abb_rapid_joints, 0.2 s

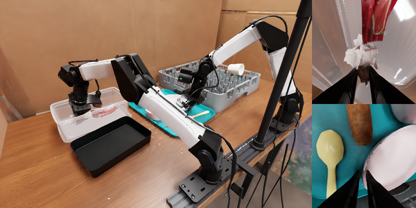R joints 42 118 78 -38 9 -56, 334 14 26, 27 3 -96, 95 14 28, 12. L joints 24 150 137 -51 0 110, 555 505 59, 40 18 -90, -91 -2 -41, 24. Camera -173 564 475, 72 -49 -50, -57 -82 -1
T_ROB_R: MoveAbsJ [41.9,118.1,77.9,-38.2,9.3,-56.4], vmax, fine, tool0;
T_ROB_R: g_MoveTo 12.1;
T_ROB_L: MoveAbsJ [24.4,149.8,136.8,-50.7,0.0,109.8], vmax, fine, tool0;
T_ROB_L: g_MoveTo 24.4;

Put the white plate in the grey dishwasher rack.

T_ROB_R: g_MoveTo 0.0;
T_ROB_L: MoveAbsJ [24.3,149.8,137.3,-50.8,-0.2,109.8], vmax, fine, tool0;
T_ROB_L: g_MoveTo 46.2;
